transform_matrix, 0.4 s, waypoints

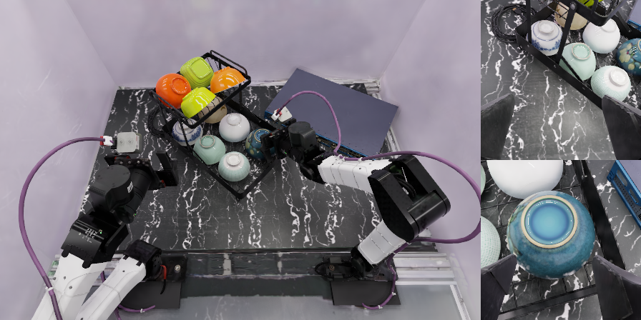R 387 -66 102, 76 48 -44, 53 -85 0, 80. L 221 251 264, 96 -9 -28, -5 -99 15, 91. Camera -126 25 850, 51 2 -86, 0 -100 -2
right matrix: 0.373 0.530 0.761 0.387 0.234 -0.848 0.476 -0.066 0.898 0.000 -0.440 0.102; gripper: 0.080
left matrix: 0.285 -0.055 0.957 0.221 0.125 -0.988 -0.094 0.251 0.950 0.146 -0.275 0.264; gripper: 0.091

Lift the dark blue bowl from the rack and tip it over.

right matrix: 0.310 0.542 0.781 0.396 0.206 -0.841 0.501 -0.055 0.928 0.006 -0.372 0.125; gripper: 0.079
